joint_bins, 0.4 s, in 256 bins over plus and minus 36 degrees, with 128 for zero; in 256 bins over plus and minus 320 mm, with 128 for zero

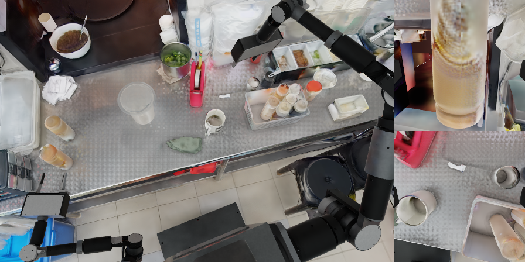R joints 40 72 -48 -55 140 76 18, 703 -360 313, 20 10 -97, 6 -99 -9, 82. L joints 58 106 24 113 133 99 -109, 605 501 85, 93 -35 -14, 35 94 0, 82. Torso joints 492. Base. Camera 199 27 1157, 33 -13 -93, -36 -93 0

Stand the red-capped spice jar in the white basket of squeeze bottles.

113 81 91 128 120 122 158 255 128 128 128 128 128 128 128 255 128 128 128 127
